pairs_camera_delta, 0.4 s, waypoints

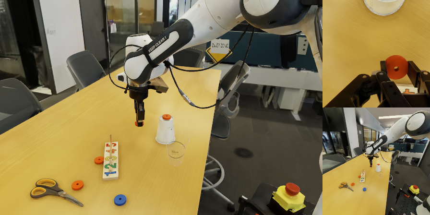R -90 58 916, -2 89 46, 22 46 -86, 36. Camera 555, 3 -90 -43

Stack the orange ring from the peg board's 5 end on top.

position x=+70 y=-46 z=+1 rotation rx=-2.4 ry=-1.4 rz=+0.0 grip=-36
